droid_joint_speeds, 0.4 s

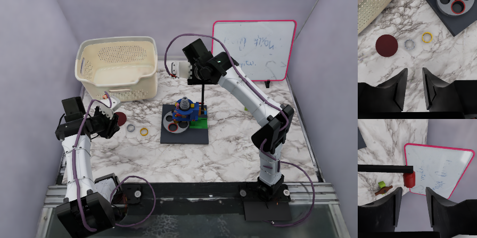R joints 41 115 124 -64 26 -59, 425 -75 276, 66 1 -75, 75 1 66, 44. L joints 18 55 50 -51 39 45, 236 297 178, 60 -46 -66, -62 -79 -1, 29. Camera -168 55 940, 49 -1 -87, -1 -100 1

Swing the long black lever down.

[-0.03, 0.01, 0.00, -0.02, -0.01, 0.04, 0.52, 0.01, 0.01, 0.00, 0.00, 0.00, 0.00, 0.69]
